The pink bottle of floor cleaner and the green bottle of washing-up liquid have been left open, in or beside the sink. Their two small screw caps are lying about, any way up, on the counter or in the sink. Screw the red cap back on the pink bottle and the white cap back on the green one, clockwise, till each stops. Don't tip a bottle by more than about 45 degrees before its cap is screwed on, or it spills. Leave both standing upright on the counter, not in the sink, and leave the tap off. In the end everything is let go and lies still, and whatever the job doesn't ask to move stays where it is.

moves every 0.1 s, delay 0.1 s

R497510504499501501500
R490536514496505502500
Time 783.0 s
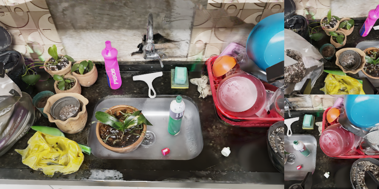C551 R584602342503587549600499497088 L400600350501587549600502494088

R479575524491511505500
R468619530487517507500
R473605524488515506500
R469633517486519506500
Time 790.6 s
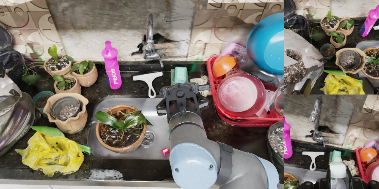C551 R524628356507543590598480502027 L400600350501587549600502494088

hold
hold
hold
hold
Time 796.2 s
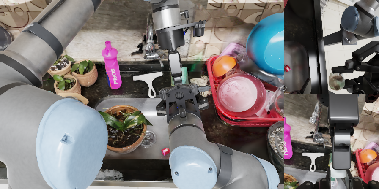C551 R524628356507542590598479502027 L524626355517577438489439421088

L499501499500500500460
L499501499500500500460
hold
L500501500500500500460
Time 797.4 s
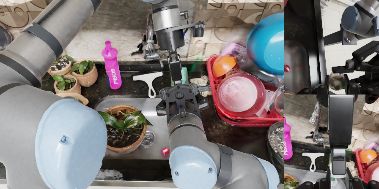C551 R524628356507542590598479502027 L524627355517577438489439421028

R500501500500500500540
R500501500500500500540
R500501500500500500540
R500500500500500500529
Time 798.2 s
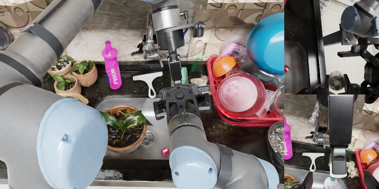C551 R524628356507542590598480502086 L524627355517576438489439422028

hold
R499501501500501500500
R496506503499503501500
R492513508498508503500
R488522513497512504500
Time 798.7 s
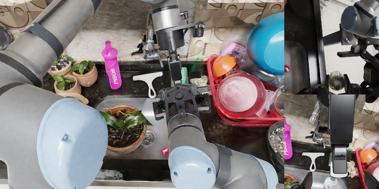C551 R523629356509543590598480500087 L524627355517576438489439422028

R484533518497518506500
R482546524497522508500
R481559528498527509500
R484573532498530509500
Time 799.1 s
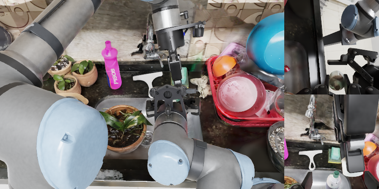C551 R520638361520546587598484486087 L524627355517576438489439422028

R488585534500533509500
R494596535501534509500
R501603534502534508500
R508606531504533507500
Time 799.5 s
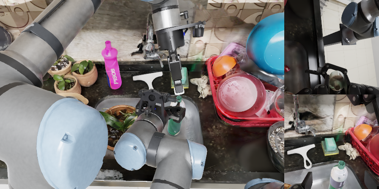C551 R517656368537548580593491463087 L524627355517576438489439422028

R514603526505531506500
R518595521505527505500
R519580516505522504500
R516560511504517503500
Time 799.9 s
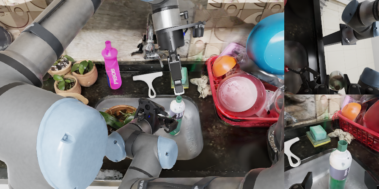C551 R519680375554548570580497440087 L524627355517576438489439422028

R511539507503511502500
R506523504501506501500
R503512502501503501500
R501505501
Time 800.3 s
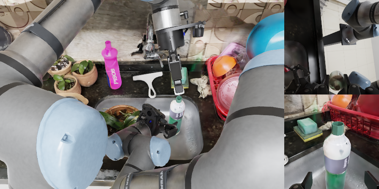C551 R522692377560547564573500432087 L524627355517576438489439422028

R500502501
hold
hold
hold
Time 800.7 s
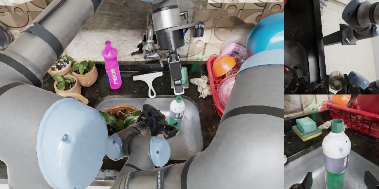C551 R523693377560547564573500431087 L524627355517576438489439422028

hold
R502502504
R510509513
R520517525
R531523535
R538525537
R536522532
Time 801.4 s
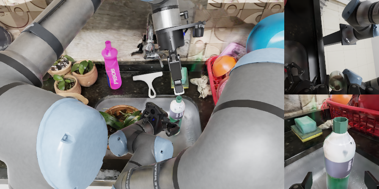C551 R526696382560548564573501431087 L524627355517576438489439422028

R527515522
R518509513
R510505506
R506502503
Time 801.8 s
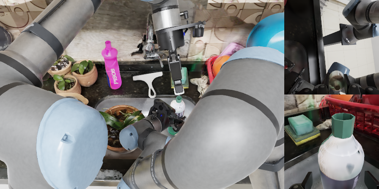C551 R533700388560547564573501431087 L524627355517576438489439422028

R503501501
R502500500
hold
hold
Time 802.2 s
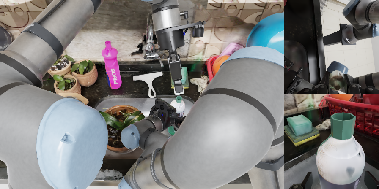C551 R534701389560547564573501431087 L524627355517576438489439422028

hold
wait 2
R500500500500500500460
R500500500500500500460
R500500500500500500460
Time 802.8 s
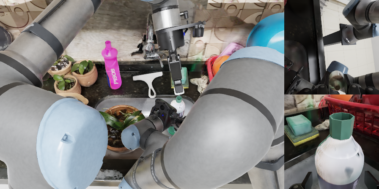C551 R534701389560547564573500431087 L524627355517576438489439422028

hold
R500500501500500500460
R500500501500500500460
R500500500500500500460
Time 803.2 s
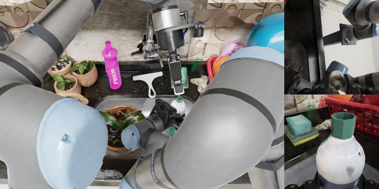C551 R534701389560547564573500431060 L524627355517576438489439422028

R500500500500500500460
R500500500500500500460 L500503501501500500490
L500510506504500502490
L501522513508501503490
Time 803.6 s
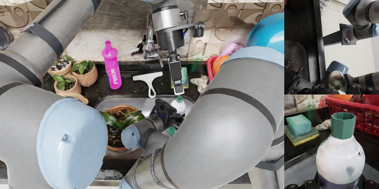C551 R534701389560547564573500432060 L524627355517576438489439422028

L502535521512501506490
L503547529517501508490
L504557537521500509490
L506564543525499510490
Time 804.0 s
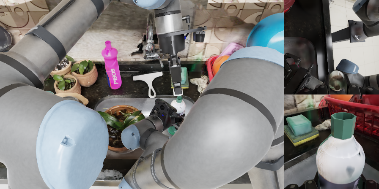C551 R534701389560547564573500432060 L524636360512584447491447415028

L507566548528498510490
L508565551530496510490
L509560551531495509490
L509554549531494508490
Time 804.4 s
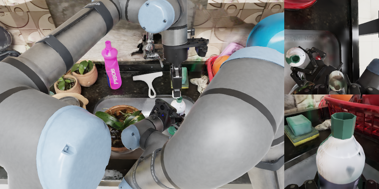C551 R534701389560547564573500432060 L526652372505595468497468405028

L509546544529493507490
L508537538526493505490
L506528531522494504490
L505519523516496502490
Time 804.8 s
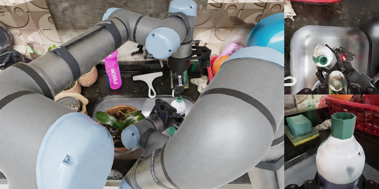C551 R534701389560547564573500432060 L528663383501600491503491400028

L503512514510497501490
L502506508506498501490
L501503504503499500490
L501502502
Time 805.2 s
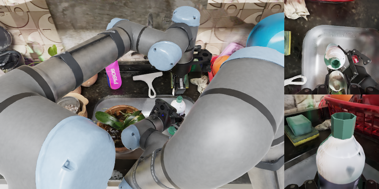C551 R534701389560547564573500432060 L528666386500600499506499400028

L500501500
hold
hold
hold
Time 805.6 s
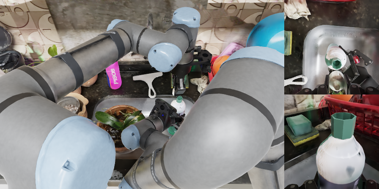C551 R534701389560547564573500432060 L528666386500600500506500400028

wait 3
L503503500
L505507500
L507510500
L508513500
L509514500
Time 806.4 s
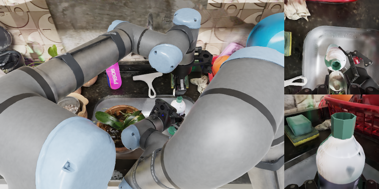C551 R534701389560547564573500432060 L529667386500600500506500400028

L509514500
L509514499
L507512500
L505511500
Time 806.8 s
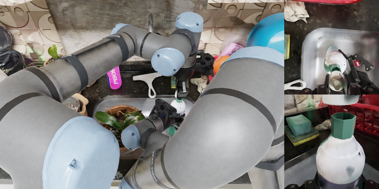C551 R534701389560547564573500432060 L531670386500600500506500400028

L503511500
L502511500
L501511500
L500511500
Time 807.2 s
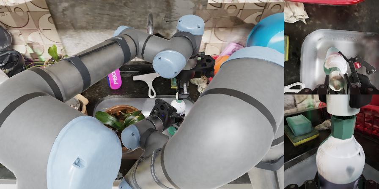C551 R534701389560547564573500432060 L532672386500600500506500400028

L500510500
L500510500
L500509500
L500508500
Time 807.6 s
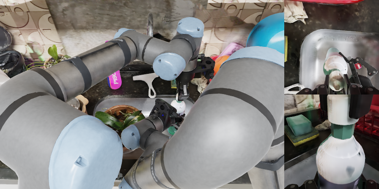C551 R534701389560547564573500432060 L532674386500600500506500400028

L500508500
L499507500
L499507500
L499507500
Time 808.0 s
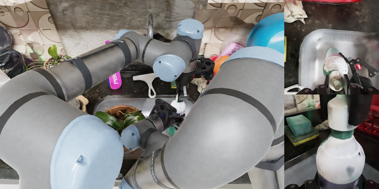C551 R534701389560547564573500432060 L532675386500600500506500400028

L499507500
L500507500
L500507500
L500507500
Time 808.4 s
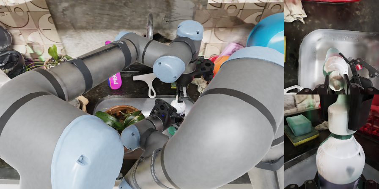C551 R534701389560547564573500432060 L532676386500600500506500400028

L500507500
L499508500
L499507500
L500500500
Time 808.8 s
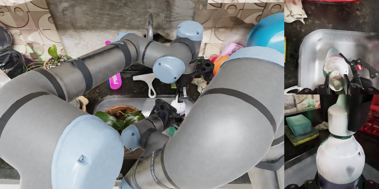C551 R534701389560547564573500431060 L533676386501600501506501400028

L500500500500500500490
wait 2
L500501500499504501490
L500502500499508501490
L500503500499520501490
L500504500499530501490
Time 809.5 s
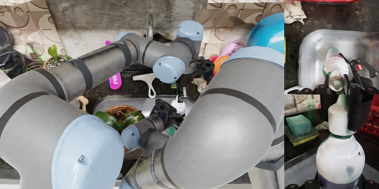C551 R534701389560547564573500431060 L533676386500600500501500400028

L500504500499539501490
L500504500499544501490
L500505500500547500490
L499504500500549500490
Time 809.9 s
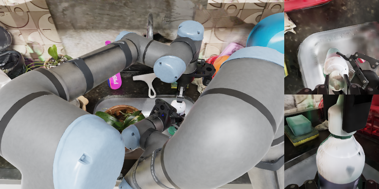C551 R534701389560547564573500431060 L533676386500600500474500403028

L500504500500550500490
L500504500500550500490
L500503500500550500490
L500503500500550500490
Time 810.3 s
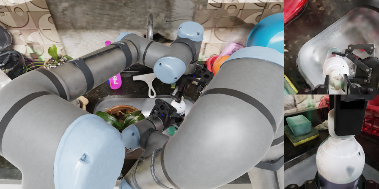C551 R534701389560547564573500431060 L533677386500600500437500422028

L500504500500550500490
L500504500500550500490
L500504500499549500490
L500504500499549500490
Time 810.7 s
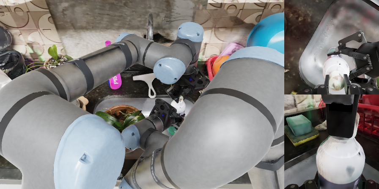C551 R534701389560547564573500431060 L532677386500600500411500455028

L500505501499549500490
L500505501499550500490
L500505501500550500490
L500505500500550500490
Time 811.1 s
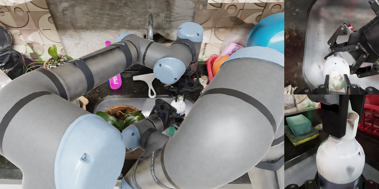C551 R534701389560547564573500431060 L532678386500600500400500495028

L500505500500550500490
L500504500500550500490
L499504500499551501490
L499505500499562501490
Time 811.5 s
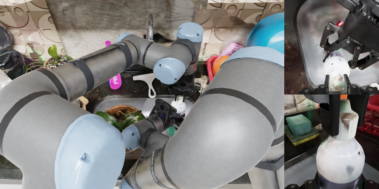C551 R534701389560547564573500431060 L533678386500600501404500526028

L499505500499567501490
L500500500500500500490
L500500500500500500490
L500499500500486500490
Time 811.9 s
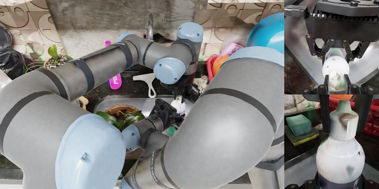C551 R534701389560547564573500431060 L533678386500600500422500562029

L500498500500486500490
L500497500500491500490
L500497500500495500490
L500498500
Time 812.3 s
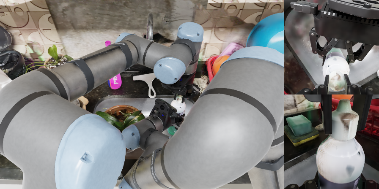C551 R534700389560547564573500432060 L533678386500600500416500554028

L500500500
hold
L501500500500510500490
L501500500500520500490
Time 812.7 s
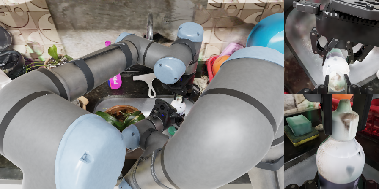C551 R534700389560547564573500432060 L532678386500600500415500553028

L501500500500520500490
L500500500500516500490
L500500500500510500490
L500500500500505500490
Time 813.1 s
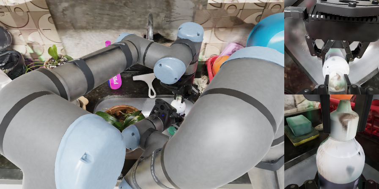C551 R534700389560547564573500432060 L532678386500600500423500564028

hold
hold
hold
L501500500500501500522
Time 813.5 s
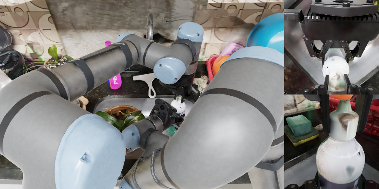C551 R534701389560547564573500432060 L532678386500600500425500567028

L501500500500502500522
L501500500500502500522
L501500500500501500522
L500490500500492500527
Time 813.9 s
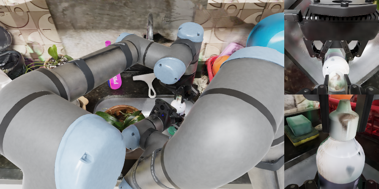C551 R534701389560547564573500431060 L533678386500600500426500568036

L498480501500484500512
L492459501500476500506
L486441502500471500506
L477428503500469500500
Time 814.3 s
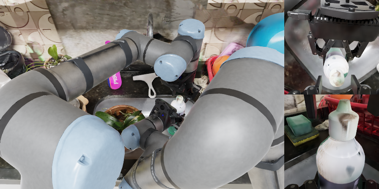C551 R534701389560547564573500431060 L532672386500600500418500557056

L470421503500467500500
L464419504500467500500
L459419504500466500500
L454420504500466500500
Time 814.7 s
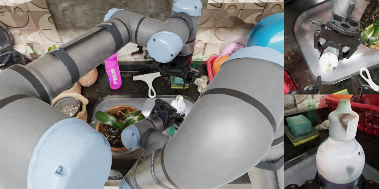C551 R534701389560547564573500432060 L525653387500600500406500533056

L464440503500474500500
L461441503500474500500
L459441504500474500500
L454435505500471500500
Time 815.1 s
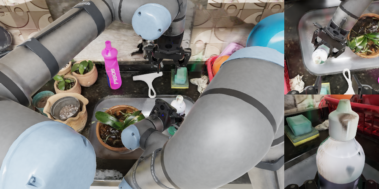C551 R534701389560547564573500432060 L517639387500600500401500513056

L449431505501469500500
L446428505501468500500
L444428505501467500500
L456445504500475500500
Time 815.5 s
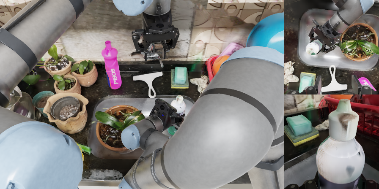C551 R534701389560547564573500432060 L504620389500600501401500485056

L456445504500474500500
L462453503500474500500
L465457503500471500500
L474469502500454499500
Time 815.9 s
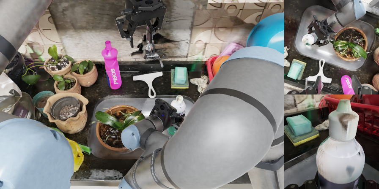C551 R534701389560547564573500432060 L495609389500600501406500467056

L483480501500438499500
L490489501500424499500
L495494500500415499500
L497497500500410499500
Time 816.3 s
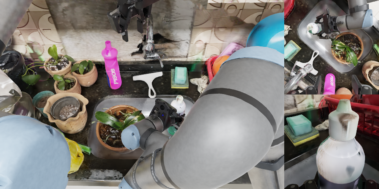C551 R534701389560547564573500432060 L490603390500600501430501428056

L498498500500408499500
L498499500500428500500
L498500500500449500500
L498500500500468500500
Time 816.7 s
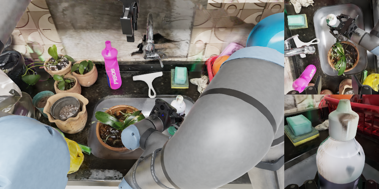C551 R534701389560547564573500432060 L490603390500600501497501400056

L498500501500483500500
L499500500500491500500
L499500500500496500500
hold
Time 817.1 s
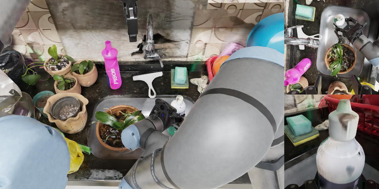C551 R534701389560547564573500432060 L490603390500600501511501401056

hold
hold
hold
hold
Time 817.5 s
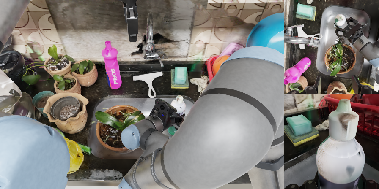C551 R534701389560547564573500432060 L490603390500600501512501401056

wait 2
R500491500
R500482500
R500463500500503500490
R499445500500505500490
